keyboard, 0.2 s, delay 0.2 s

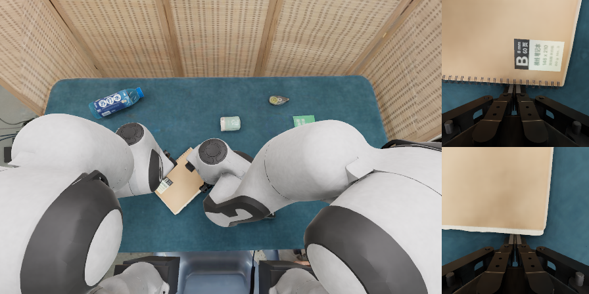R -17 854 203, -1 100 1, 65 0 76, 1. L -219 855 248, -1 100 1, -65 0 -76, 1. Camera 875, 1 93 37, 100 -1 0

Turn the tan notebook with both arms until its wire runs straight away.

R> d3 w9 q3 x1 L> d2 s3 q3 x1
